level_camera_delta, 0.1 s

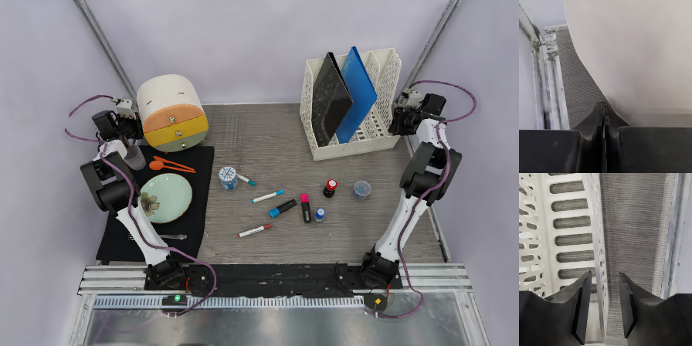R 501 894 702, -10 70 71, 99 5 9, 30. L -481 860 718, 21 38 90, 98 -1 -22, 0. Camera 963, -3 87 50, 100 3 0

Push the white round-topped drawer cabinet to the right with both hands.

R489440474501495499501 L541501521500509499500
